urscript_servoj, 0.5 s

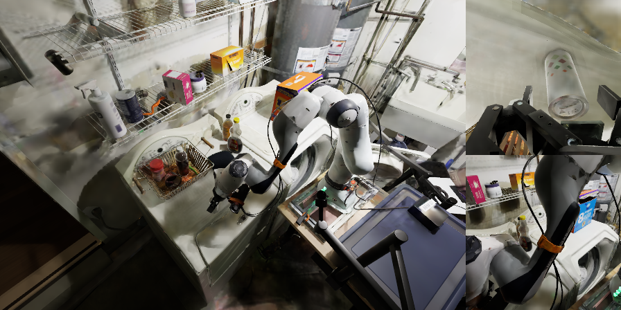R joints 48 25 20 -116 -41 149 73, 263 604 58, 30 16 -94, -48 88 0, 75. Camera -208 868 988, 53 -42 -74, -60 -80 2
servoj([0.8456, 0.4332, 0.3575, -2.0162, -0.7211, 2.6002, 1.2672])
rq_move(25)

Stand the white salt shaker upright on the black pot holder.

servoj([0.8456, 0.4276, 0.3575, -2.0235, -0.7211, 2.6002, 1.2672])
rq_move(37)
